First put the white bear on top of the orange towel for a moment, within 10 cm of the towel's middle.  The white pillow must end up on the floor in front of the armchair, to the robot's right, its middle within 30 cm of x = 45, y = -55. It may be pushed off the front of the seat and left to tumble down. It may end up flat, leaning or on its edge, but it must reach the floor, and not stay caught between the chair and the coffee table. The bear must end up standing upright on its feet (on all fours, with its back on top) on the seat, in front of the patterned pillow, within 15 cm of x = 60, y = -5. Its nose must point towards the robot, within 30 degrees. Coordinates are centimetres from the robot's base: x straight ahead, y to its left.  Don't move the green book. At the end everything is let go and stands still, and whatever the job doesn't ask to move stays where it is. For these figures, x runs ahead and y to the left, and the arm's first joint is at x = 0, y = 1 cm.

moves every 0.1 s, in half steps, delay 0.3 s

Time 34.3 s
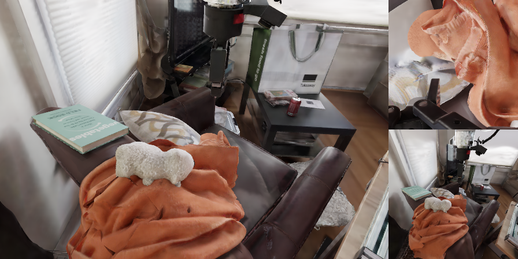C536 R517555368505600506481506402089e628456343

R452482421492518498500
R448480419492520498500
R445480414490520499500
R453484423492518498500
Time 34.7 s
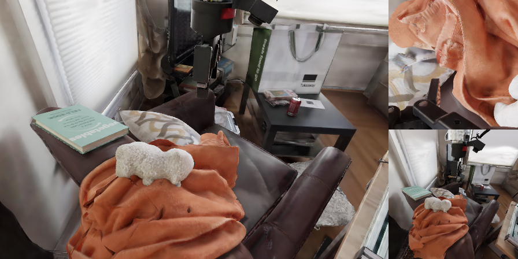C536 R510552360502600504474505404089e625458342

R458486427492516498500
R465488435491514496500
R468488440491514496500
R472490444493512495500
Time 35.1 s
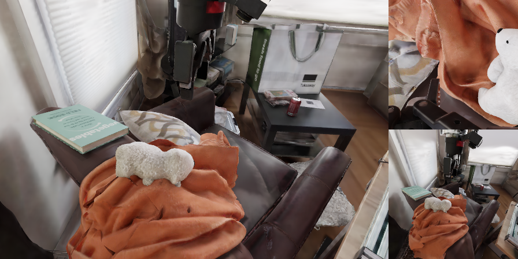C536 R504550352500600504468504405089e622459341

R476492447493512495500
R481494451493510495500
R483494454493510495500
R485496458493508495500
